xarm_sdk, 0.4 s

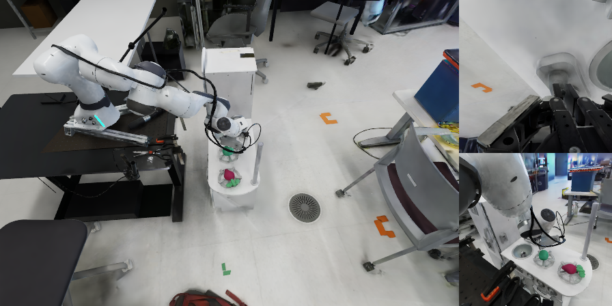R 719 83 63, 32 50 -81, -90 43 -9, 10. Camera 621 -861 1137, 1 60 -80, 100 -3 -1
arm.set_servo_cartesian([719.3, 82.5, 62.7, -173.8, 35.6, -112.1])
arm.set_gripper_position(101)

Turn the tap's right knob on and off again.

arm.set_servo_cartesian([718.1, 83.9, 62.3, -178.9, 35.8, -121.4])
arm.set_gripper_position(97)
